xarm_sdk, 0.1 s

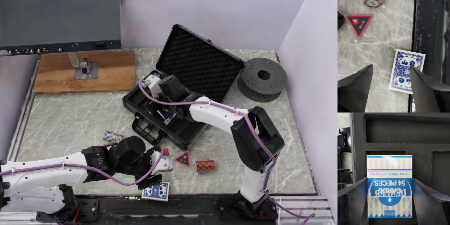R 356 -8 81, 50 47 -73, 76 -64 11, 64. L 95 1 105, 6 -78 -63, -100 -6 -3, 57. Camera -180 -10 958, 51 -3 -86, -1 -100 2
right.set_servo_cartesian([355.9, -7.6, 81.2, 171.1, -42.7, 56.2])
right.set_gripper_position(627)
left.set_servo_cartesian([94.9, 0.8, 104.8, -177.1, -51.1, -89.1])
left.set_gripper_position(559)

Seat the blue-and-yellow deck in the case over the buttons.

right.set_servo_cartesian([361.8, -0.2, 81.0, 171.0, -45.7, 56.4])
right.set_gripper_position(489)
left.set_servo_cartesian([94.9, 0.8, 104.9, -177.0, -51.2, -89.1])
left.set_gripper_position(555)
